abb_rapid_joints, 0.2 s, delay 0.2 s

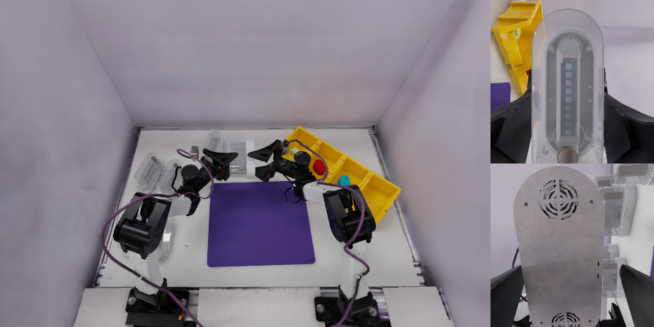R joints 19 126 72 51 -45 90, 459 11 170, 43 90 -3, -5 -1 -100, 94. L joints -16 110 50 59 21 -90, 460 80 179, 80 -60 -3, 3 -1 100, 61. Camera -83 6 989, 55 3 -84, 4 -100 -1
T_ROB_R: MoveAbsJ [19.2,125.8,72.3,50.7,-44.8,90.2], vmax, fine, tool0;
T_ROB_R: g_MoveTo 94.1;
T_ROB_L: MoveAbsJ [-15.9,110.5,49.6,59.4,21.3,-89.9], vmax, fine, tool0;
T_ROB_L: g_MoveTo 61.2;

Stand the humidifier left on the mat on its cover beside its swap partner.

T_ROB_R: MoveAbsJ [13.4,121.6,69.6,47.7,-50.9,85.2], vmax, fine, tool0;
T_ROB_R: g_MoveTo 94.6;
T_ROB_L: MoveAbsJ [-12.0,107.5,50.4,52.1,25.5,-83.3], vmax, fine, tool0;
T_ROB_L: g_MoveTo 19.9;
